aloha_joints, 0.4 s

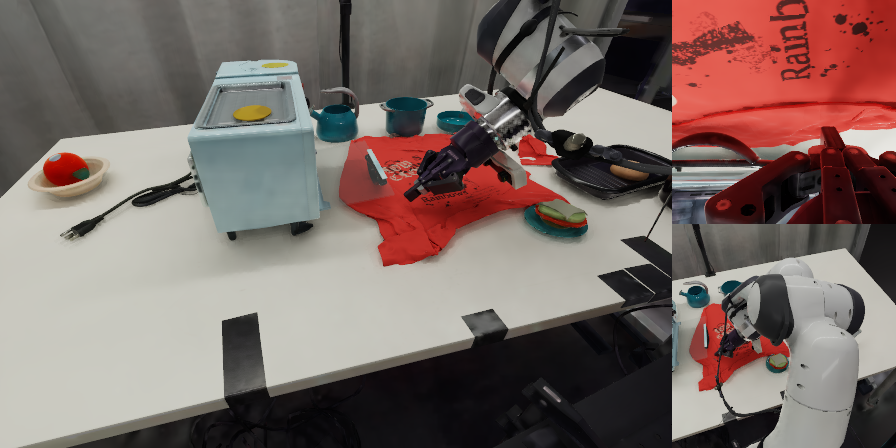R joints -40 39 32 -119 52 140 -135, 576 53 40, 16 74 -65, -97 23 2, 0. Camera 137 378 391, 73 -28 -62, -38 -93 -3
[-0.700, 0.682, 0.552, -2.077, 0.902, 2.437, -2.350, 0.00]

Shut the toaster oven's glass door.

[-0.687, 0.708, 0.549, -2.046, 0.910, 2.444, -2.369, 0.00]
